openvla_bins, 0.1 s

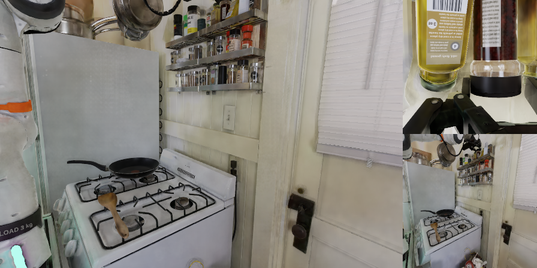R 97 -565 822, 61 13 78, -77 -13 63, 59. Camera 464, 3 -98 -17

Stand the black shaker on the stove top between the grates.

121 127 119 128 128 128 171
